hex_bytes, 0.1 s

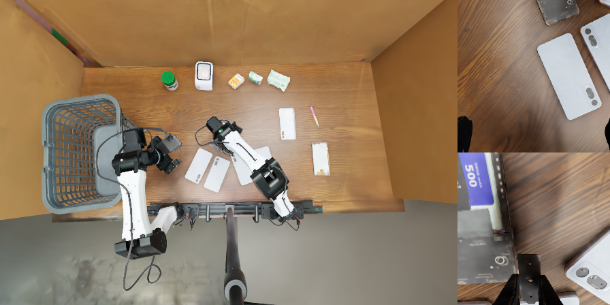R -13 969 173, 1 100 -3, 86 -3 -52, 14. L -237 807 117, 33 91 26, 64 -2 -77, 95. Camera 1019, 0 99 15, 100 0 0

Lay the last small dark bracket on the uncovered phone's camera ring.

7F37E78497ED7FD7F1E68800800800800800800000
